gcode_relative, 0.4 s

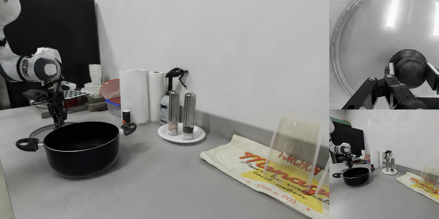R 498 315 48, -1 0 -100, -18 98 0, 47. Camera 269 -611 393, 67 68 -30, 71 -70 2

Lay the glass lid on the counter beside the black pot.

G91 G1 X-0.1 Y0.4 Z0.8 A-0.1 B-0.1 C0.0 S7.1
